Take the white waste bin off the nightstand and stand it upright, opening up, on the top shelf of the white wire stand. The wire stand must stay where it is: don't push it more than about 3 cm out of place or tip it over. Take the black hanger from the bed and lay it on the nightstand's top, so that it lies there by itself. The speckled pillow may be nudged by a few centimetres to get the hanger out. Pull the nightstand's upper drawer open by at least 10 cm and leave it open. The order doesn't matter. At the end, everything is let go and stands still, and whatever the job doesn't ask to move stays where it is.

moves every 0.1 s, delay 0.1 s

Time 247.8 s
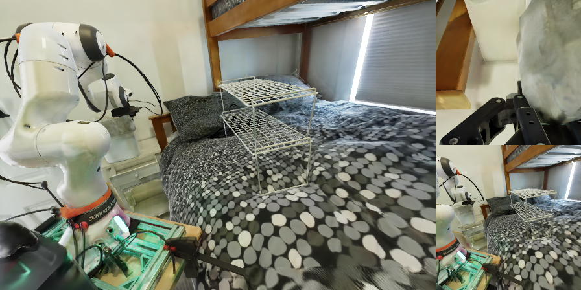C526 R340577539480582554406500465019e385478407

R500501499500500500486
R499501498500500500492
R499501498500500500493
R499501498500500500493
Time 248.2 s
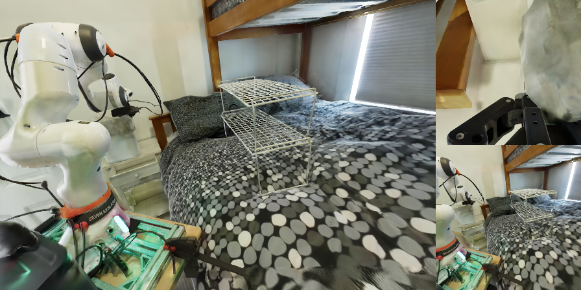C526 R340577539480582554406500466008e385478407

R500502498
R500502498
R500502498
R500502498
R500502498
R500502498
R500502498
R500502498
R500502498
R500502498
R500502498
R500502498
R500502498
R500501498
R500501498
R500501498
R500502498
R500494498499499501493
R500487498
R500469498498499504493
R500451498497499507493
R508434495496501508493
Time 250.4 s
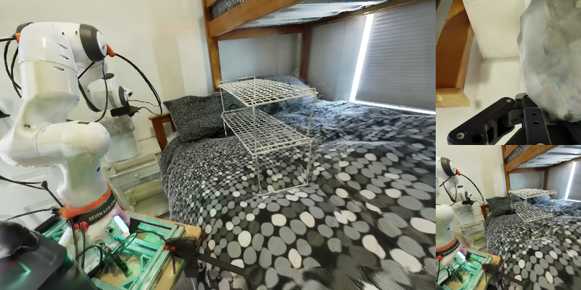C526 R338575539478582553406496466007e387477405

R515420494497503508493
R527412486498507507494
R535409477499510506494
R544411466500514504494
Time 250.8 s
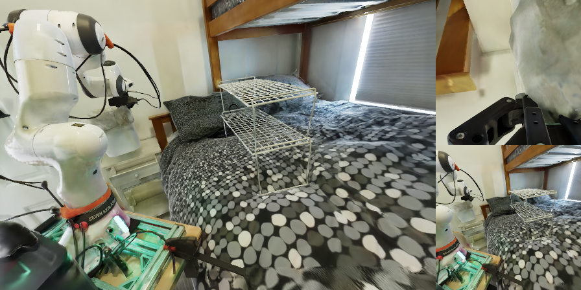C526 R343560537475582552405490470007e390472398

R552415456500516503494
R555419449500518502494
R557420445499519502494
R556421444500520502494
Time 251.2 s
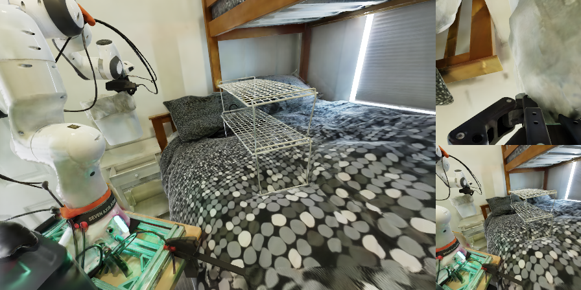C526 R359539529481581555402489484007e389463381

R557421445500521503494
R556422446501521503494
R555422447501521503494
R553423447501521503494
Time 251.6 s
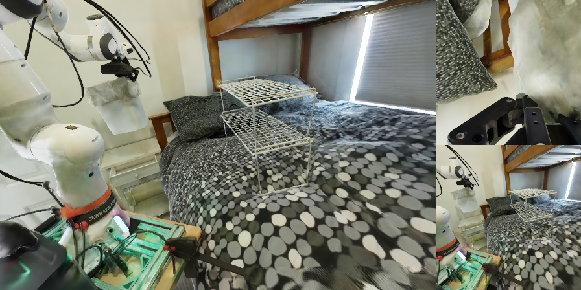C526 R377520516493581558401489503007e384459361

R552423448501520504494
R552424450502520503494
R553424451502520502494
R554425453502520502494
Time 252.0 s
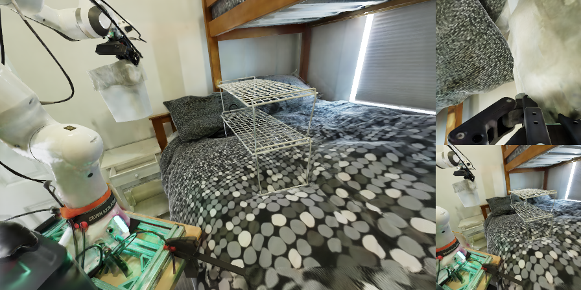C526 R395501502503581558404487523007e380460346

R555425455501520502493
R558427456501520502494
R560430457501520502494
R563435459502520502494
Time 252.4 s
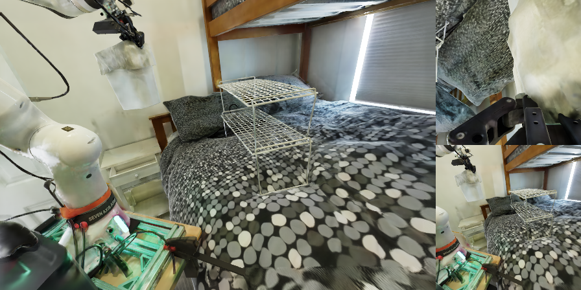C526 R415484488514581557410486542007e378461337

R565439460502520502494e492500504
R568444460502520502494e494499510
R571448461502520502494
R573453462501520501494
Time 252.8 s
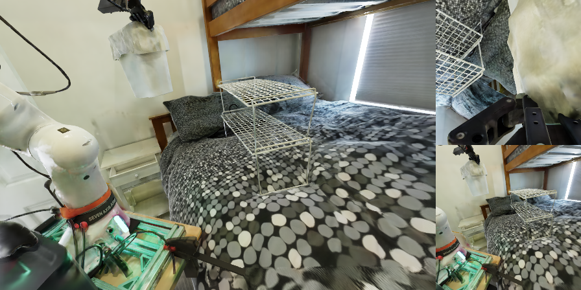C526 R437472475525581553421485559007e377462336

R574457463501520501493
R576464467501520502494
R578468469502519502494
R581473471502519502494
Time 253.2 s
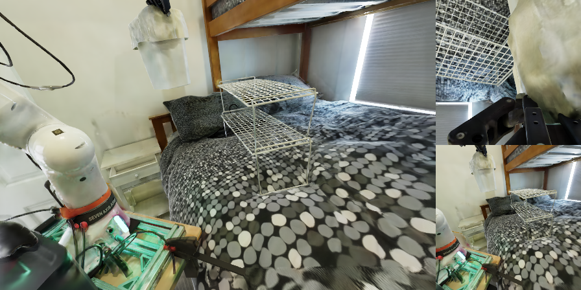C526 R462465462535581547435485575007e378461339

R582476472502519502494
R582477473502519501494
R582477474502519501493
R583477474502519501494
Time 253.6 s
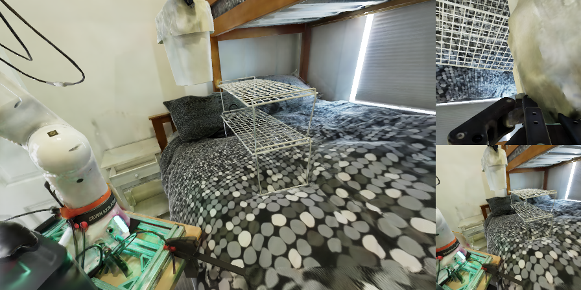C526 R488465451543581539451484586007e383459345

R585476474502519501493
R586476475502519500494
R586477476502519500494
R578482482503516500494
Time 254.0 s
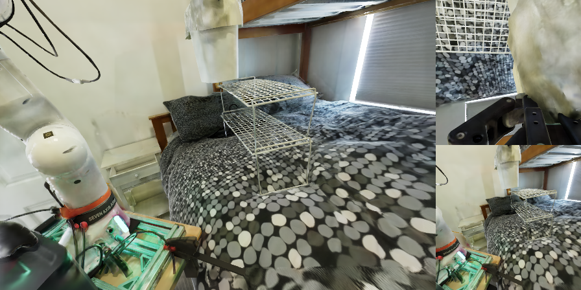C526 R514465441549582530469484594007e393459354

R571487488503514501493
R561495498503511500494
R554501506503509500493
R541499511503506499494
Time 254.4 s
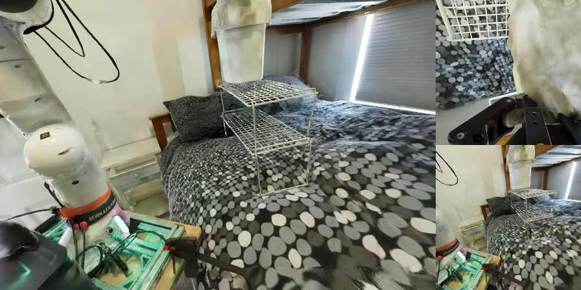C526 R535469436552582522483485597007e405460362

R533495512503504498494
R521486509504503498494
R512479506504502498493
R506475504504501497494
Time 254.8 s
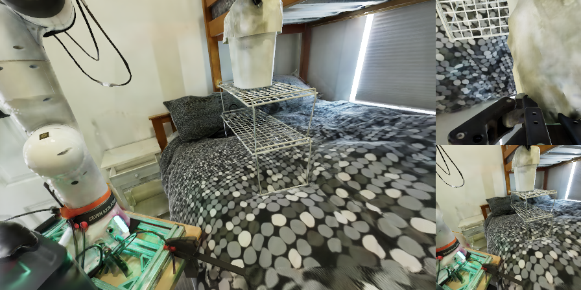C526 R544475438552583519487485598007e412463367

R503475503504501498493
R502476503504501498494
R502477503504501498493
R501479503503500498494
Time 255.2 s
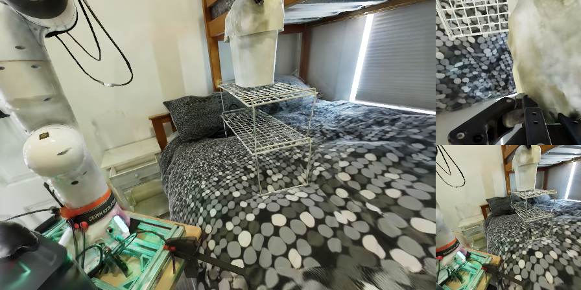C526 R545474438553582520488484598007e413463368

R500484503
R499490503
R499495504
R499500503
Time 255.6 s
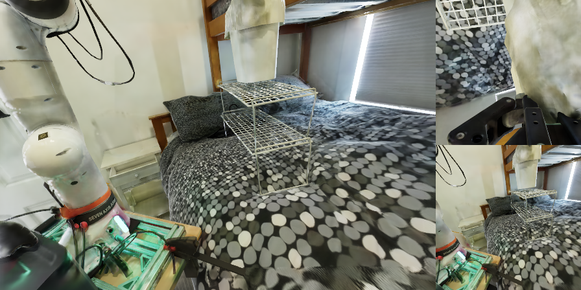C526 R545469438555581521488483598007e413463368

R499502502
R499502500
hold
hold
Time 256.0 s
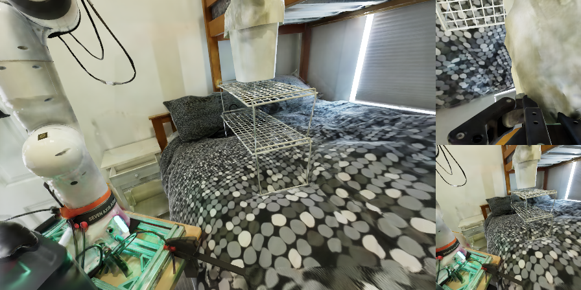C526 R545469439554581522488482598007e414463368

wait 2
R499509499
R499517499
R499524499
R499528499
R498526499
R496522498
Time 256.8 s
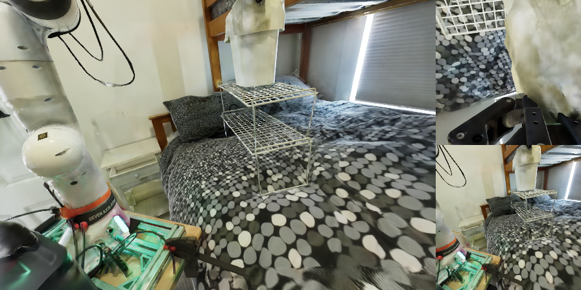C526 R547475439553582521488482598007e414463368

R493516496
R491514496
R492513496
R492512497
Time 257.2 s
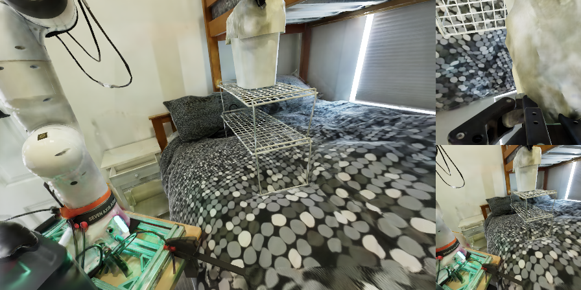C526 R547476439554581522488482598007e413463367

R492512497500500500540
R493512498499500501540
R494511498499500501540
R496510499499500501540
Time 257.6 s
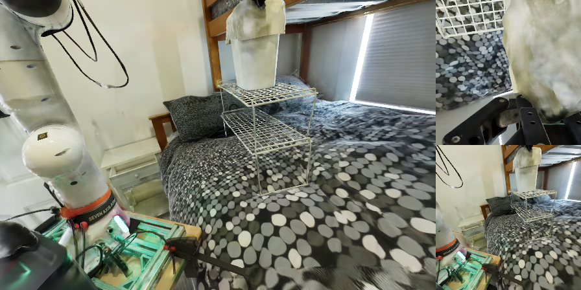C526 R545477439554581523487481597028e411462366

R499508499499500501533
R501506499499501501524
R502503499499501500514
R502500499499501500505
